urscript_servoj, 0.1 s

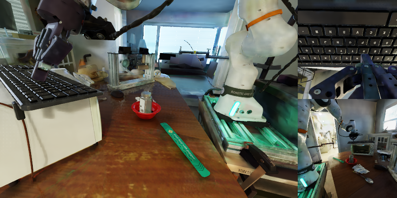R joints 23 22 14 -107 22 152 -51, 577 456 253, 19 46 -87, -93 38 0, 1. Camera 296 646 322, 19 -89 -40, -97 -24 6
servoj([0.4015, 0.3807, 0.2437, -1.8661, 0.3782, 2.6494, -0.8870])
rq_move(253)

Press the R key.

servoj([0.3989, 0.3946, 0.2478, -1.8773, 0.3859, 2.6744, -0.8999])
rq_move(255)
